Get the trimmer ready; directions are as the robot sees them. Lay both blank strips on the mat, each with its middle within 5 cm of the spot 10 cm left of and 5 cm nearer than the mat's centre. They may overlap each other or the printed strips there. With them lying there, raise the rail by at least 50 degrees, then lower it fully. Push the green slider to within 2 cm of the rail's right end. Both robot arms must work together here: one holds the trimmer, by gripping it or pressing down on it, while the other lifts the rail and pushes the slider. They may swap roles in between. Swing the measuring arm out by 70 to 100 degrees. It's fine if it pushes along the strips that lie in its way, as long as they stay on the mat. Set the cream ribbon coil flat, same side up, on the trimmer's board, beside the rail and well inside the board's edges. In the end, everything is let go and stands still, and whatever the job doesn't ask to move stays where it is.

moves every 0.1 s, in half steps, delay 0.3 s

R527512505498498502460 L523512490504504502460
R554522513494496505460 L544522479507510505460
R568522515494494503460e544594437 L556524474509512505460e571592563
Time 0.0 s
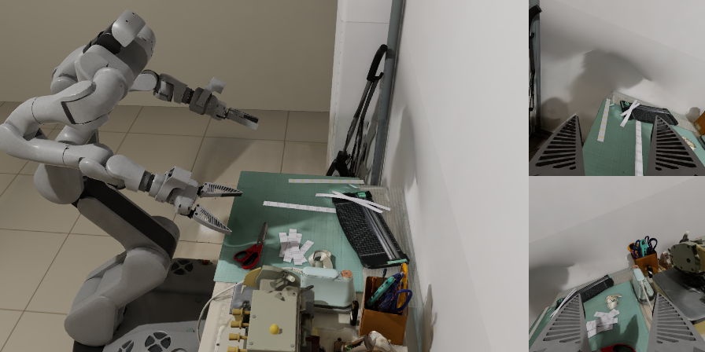C535 R482757580593537492480531407119e332719623 L499758709592537487500467406119e336717715

R572520515494494503460e552592434 L559518470506514503460e581588566
R572522519492492503460 L559522468509514505465
R573518521494492503460 L559520472509512505488
R570520513494494503474 L559518470508514503500
R571520511492496503494 L561520472508514503500
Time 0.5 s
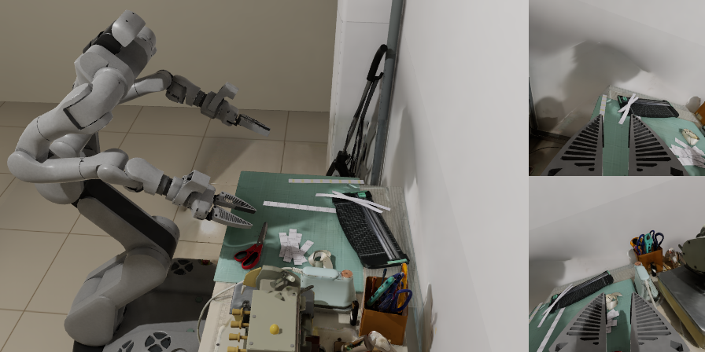C535 R496764584591541494482526405027e342735615 L511765704588543481493473404030e350733724

R569520511492496505500 L558520474508512503500
R569520511492494505500 L557518472507512505500
R571520511492494503500 L560522474509512505500
R569520509492496503500 L559520472508512503500e596522536
R569520509494496503500 L558520476509512505500e594514538
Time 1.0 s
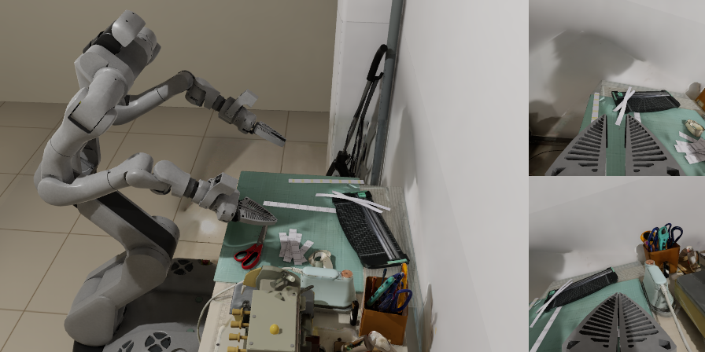C535 R514772588589545497486520403000e363751608 L526772696583550474482480404030e376748732

R571522509494494505500 L558522476509514505500
R569522509492496505500 L558520478509512505500
R569520509492496503500 L558522476509512505500
R569520509492494503500 L560522476509512505500
R567520507492496505500 L558520480509512505500
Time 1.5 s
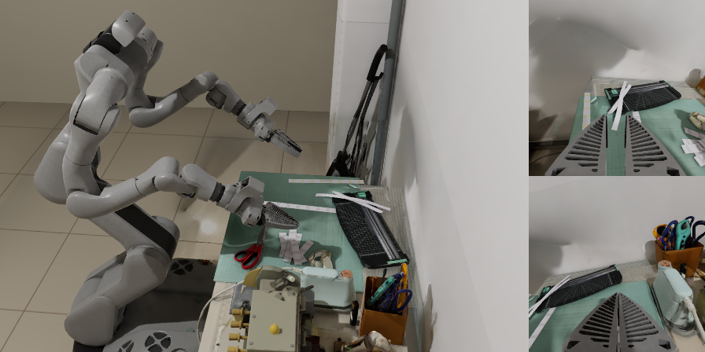C535 R529778591587548499490516402000e379757605 L538778690578555470474485405030e396752738

R569520509492496505500 L558520482511512505500e588478531
R571520509492496505500e572502478 L560522482511510505500e588472533
R569520507492496503500 L561518486510510503500
R569518511494494503500 L561516486508510503500
R571518511494494503500 L562516481508512503500
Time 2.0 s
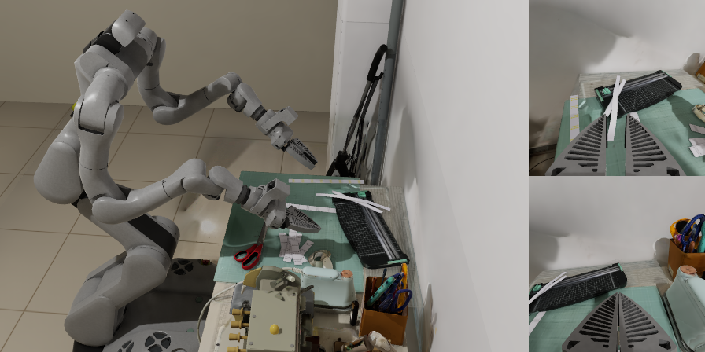C535 R545785594585553499493510401000e396759602 L551785682571562466464490407030e418750742

R571516511494496503500 L565516483508510503500
R571516509494496503500 L565514487508510503500
R571516509494496503500 L565514485508510503500e583450509
R567512507492496503500 L561512490508508503500e579448508
R547502503494498501500 L546500501506504499500
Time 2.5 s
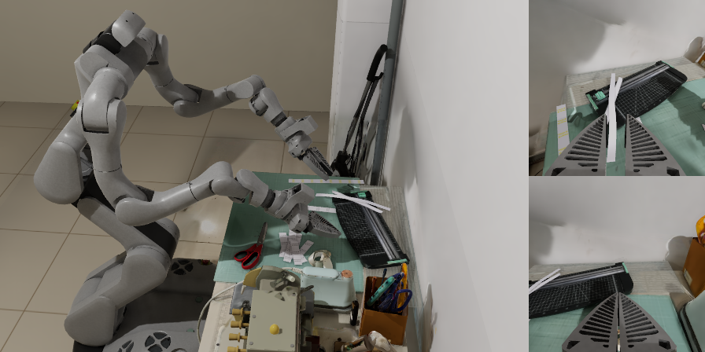C535 R561793598583556501498505400000e412757599 L564793675563568463455494411030e437742745

R538500502496498500500 L536498496504504500500
R536506502 L529506489504506502500
R536504502498498500500 L534504495504504502500
R530502503498498500500 L530500497504504500500
R524500503 L524500498
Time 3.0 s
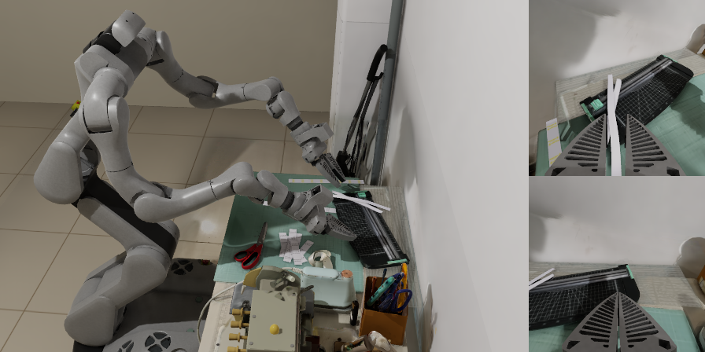C535 R572797600581559501500502400000e423754598 L573797671559572463449497414030e451734745

R520498502498498500500 L520500500502502500500e522476502
R516498502 L516502500e523476504
R516498500 L519496504
R514498501496500498500 L514498501502500500500
R514498501 L510500495502502502500
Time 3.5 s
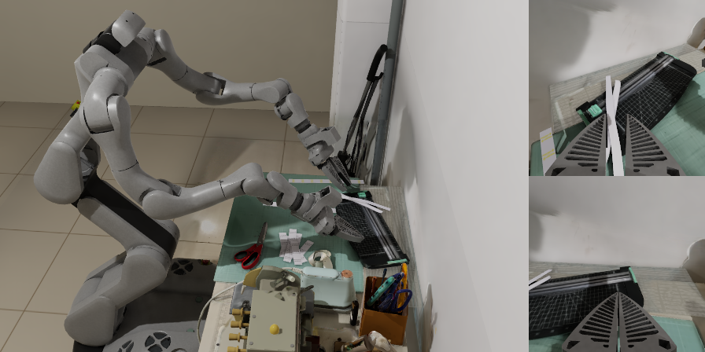C535 R577799601580560502502501400000e429752598 L578798670557573463447499415030e457729743

R514498501 L510500495
R512496499 L508500499
R508494499 L506500499
R504494498 L504498500
R504496498
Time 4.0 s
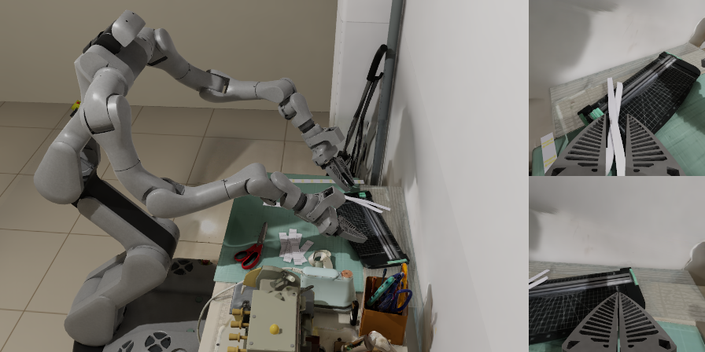C535 R579799601580560502502500400000e430751598 L580799670556574463446499416030e460727743

R504496498
R502496500
hold
hold
hold
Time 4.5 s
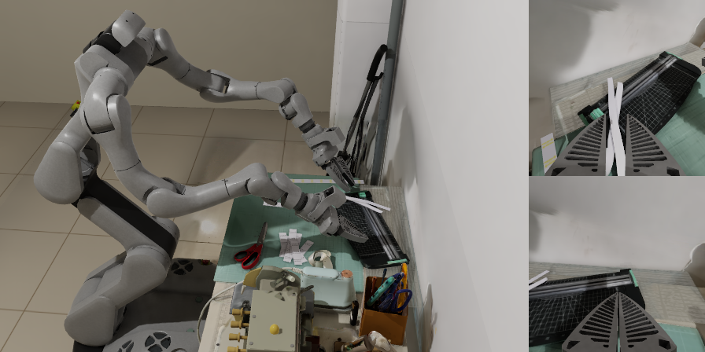C535 R580799601581559501502499400000e432751599 L581799669556574463446499416030e461727741

hold
R510514501 L511518493
R520528502 L525536485500498500500
R524536502 L526540483
R524532503 L521532486498496500500
R516520502 L513520493
R514516503 L504518496
R514518503 L502518500
R512516503 L500518500
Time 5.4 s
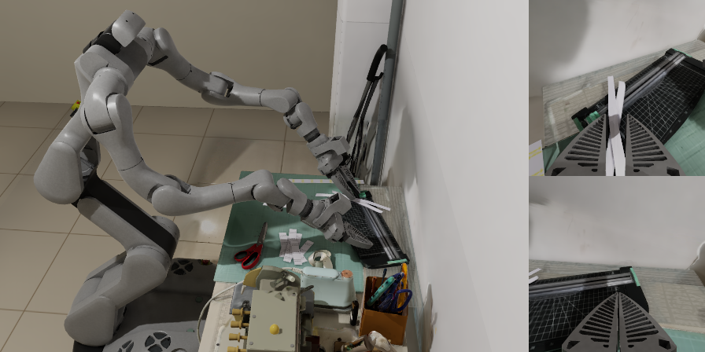C535 R584806601581559501502499400000e435749599 L585807667557574464448499415030e463727738

R510512503 L498516500
R506508503 L498510498
R502508504 L496508498
R500510502 L496508500
R500512502 L496508500
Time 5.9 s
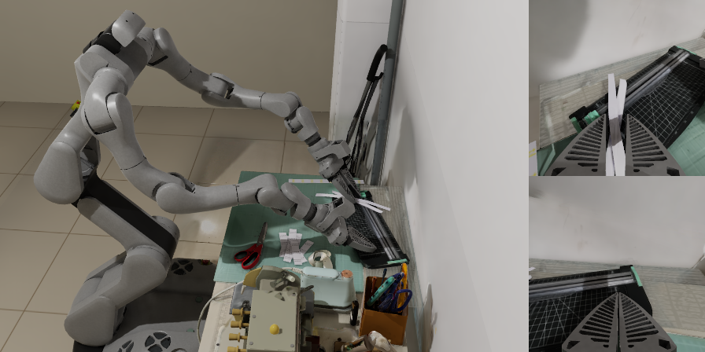C535 R587809601581559501502499400000e437748600 L586809667557574464448499415030e464728736

R498510502 L496506500
R496510502 L498506500
R496510502 L498504500
R494512503
R494510503
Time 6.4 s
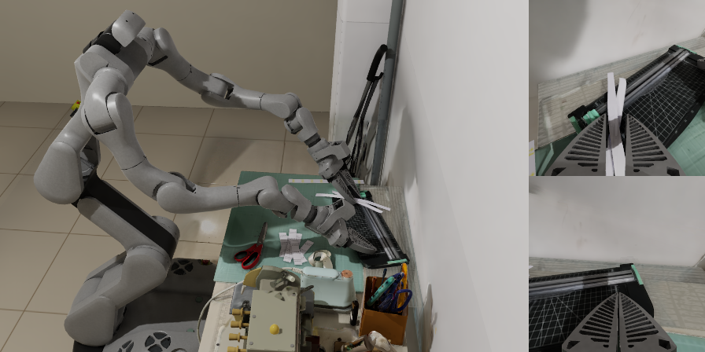C535 R587811601581559501502499400000e437747600 L586810667557574464448499415030e464728736

R494508503
R496508502
R496508502
R496506502
R496506502
R496506500
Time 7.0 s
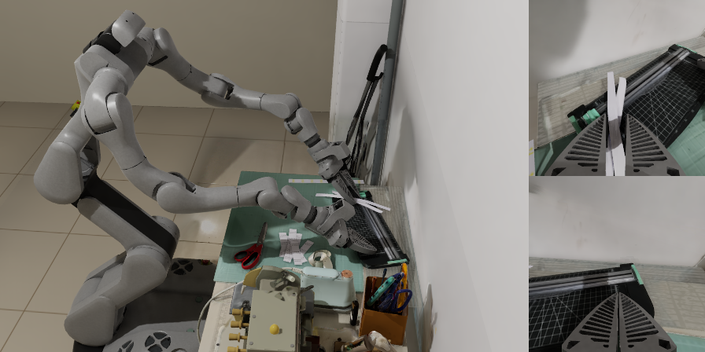C535 R587811601581559501502499400000e437748600 L586810667557574464448499415030e464728736

R496506500
R496506502
R496506502
R496506500
R496506500
R496506500
R496504502
R496506502 L500502500500500500494
R496506500 L500502500500500500494
R496504500 L500500500500500500488
R496504500 L500498500500500500488
R496506500 L500498500500500500490
R498506500 L500500500500500500492
R498504500 L500500500500500500495
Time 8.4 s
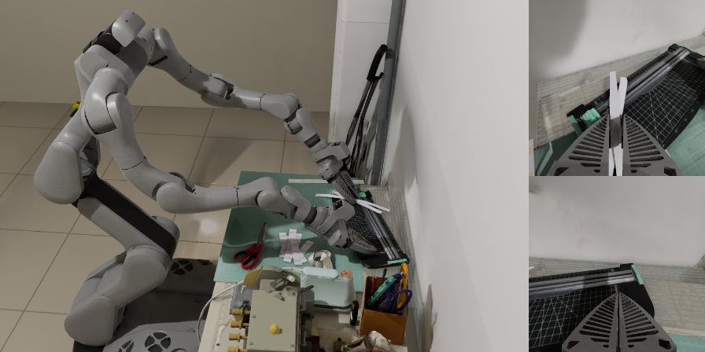C535 R587811602581558501502499400000e437748600 L585811667557574464448499415016e464728736

R498504500 L500500500500500500495
R498504500 L500500500500500500504
R498504500
R498504500
R498504500
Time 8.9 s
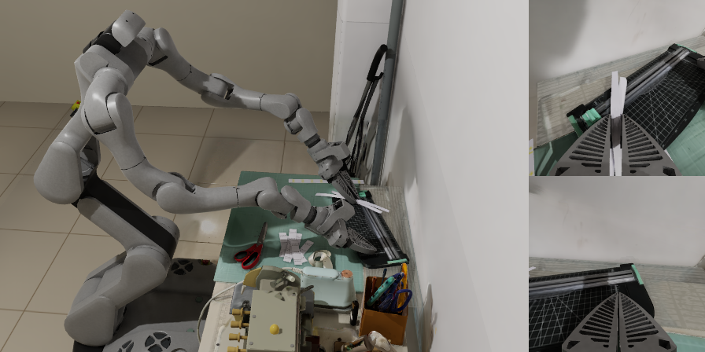C535 R587811602581558501502499400000e437748600 L585811667557574464448499415015e463728737

R498506500
R498504500
R498504500
R498504500
R498504500
R498504500
R498504500
R498504500
R498504500
R498504500 L498474500
R498504500 L496448498
R498504500 L482444500500496500500
R498504500 L466452502500492500500
R498504500 L440480500500488500500
R498504500 L423500498500484502500
R498504500 L413514495498484504500
R498504500 L438512488498490502500
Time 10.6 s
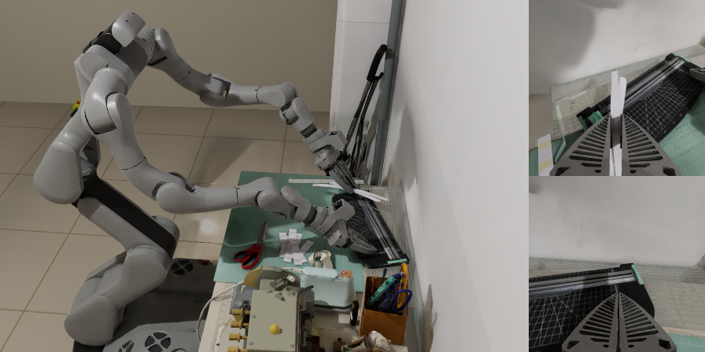C535 R587811602581558501502499400000e437748600 L580799669560573469454500411015e458732738

R498504500 L439510490498490502500
R496506500 L432504499498484502500e443538492
R498504500 L417508495498484502500e434540489
R498504500 L448504501500488500500
R498504500 L445506496498488502500
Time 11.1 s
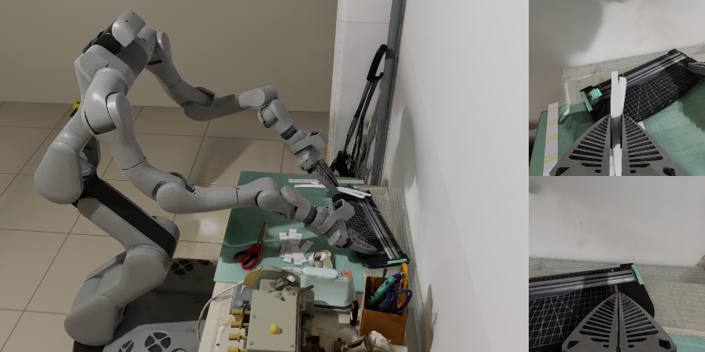C535 R587811602581558501502499400000e437748600 L563800669563575477466499406015e444745734

R498504500 L434502501498484500500
R498504500 L419506496496482502500e425534474
R498504500 L441506496496488502500e450520487
R498504500 L448504499498486500500
R498504500 L438504500498482500500
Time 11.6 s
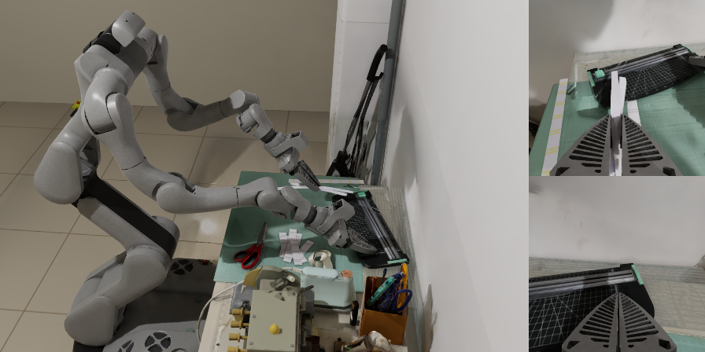C535 R587811602581558501502499400000e437748600 L547801672565575486480500402015e430753729

R498504500 L434508501498482502500
R498504500 L458506500498488500500
R498504500 L472514501e456508478
R498504500 L476520504e458506486
R498504500 L470524497
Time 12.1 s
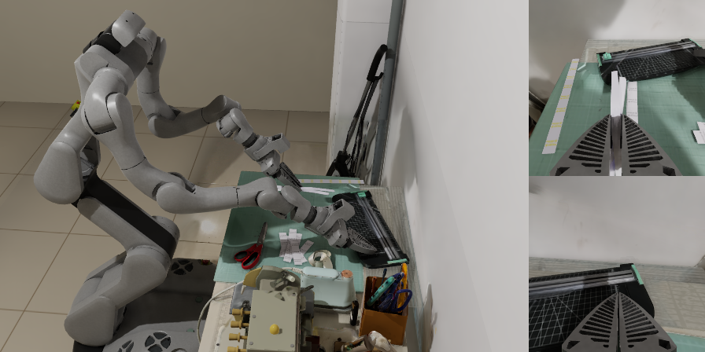C535 R587811602581558501502499400000e437748600 L534802672566575494491499400015e416757723

R498504500 L482514500
R498504500 L490512503
R498504500 L496512502e485502493
R498504500 L496514502e485502490
R498504500 L492514499
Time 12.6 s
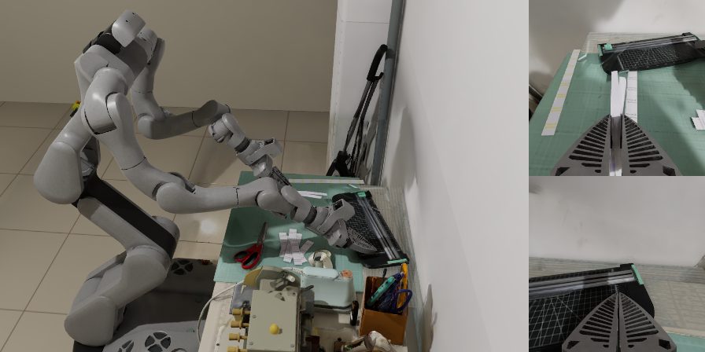C535 R587811602581558501502499400000e437748600 L529807673566575494492499400015e408758722

R498504500 L494512501
R498504500 L496512500
R498504500 L496512502
R498504500 L496510504
R498504500 L498506504e493502491
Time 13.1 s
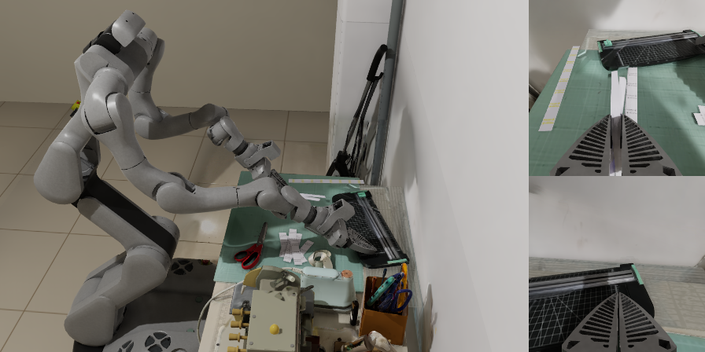C535 R587811602581558501502499400000e437748600 L528810672566575494492499400015e406758722

R498504500 Le497502488
R496504500
R498504500
R498506500
R498504500
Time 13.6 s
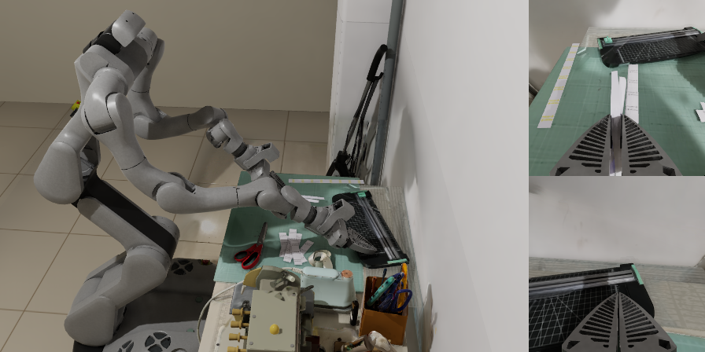C535 R587811602581558501502499400000e437748600 L527811673566575494492499400015e404758721

R498504498
R498504498
R498504500
R498504500
R498504498
R498504498
R498504500
R498504500 L500500500500500500521
R498504498 L500500500500500500521
R498504498 L500500500500500500514
R498504500
R498504500
R498504498
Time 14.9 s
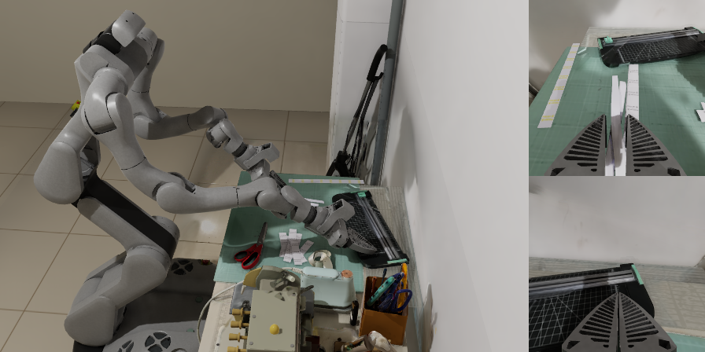C535 R587811602581558501502499400000e437748600 L527811673566575494492499400034e404758722

R498506498
R498504500 L512474499499500494500
R498504500 L524448498499500486500
R498504498 L544446499500496480500
R498504498 L556458500502494480500
R498504500 L566480501500494482500
R498506500 L575496502500494482500
